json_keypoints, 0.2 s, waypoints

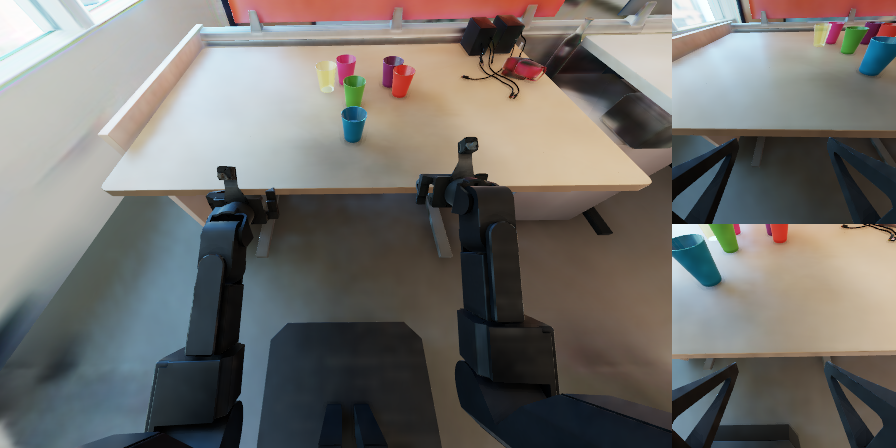R 561 -227 60, 78 0 -62, -1 -100 -1, 99. L 551 237 52, 92 3 -39, 2 -100 -1, 99. Base. Camera 217 23 465, 50 1 -86, -1 -100 -2
{"right": {"points": [467.4, -227.0, 134.8, 561.8, -167.4, 60.7, 561.2, -286.5, 60.0]}, "left": {"points": [440.3, 233.9, 98.7, 552.4, 177.4, 51.7, 549.5, 296.8, 53.3]}, "base": [0.0, 0.0, 0.000]}

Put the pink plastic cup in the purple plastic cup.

{"right": {"points": [466.7, -227.5, 146.1, 560.6, -167.4, 71.8, 560.9, -286.5, 71.3]}, "left": {"points": [439.6, 234.5, 109.2, 551.6, 177.4, 62.7, 549.5, 296.8, 64.5]}}
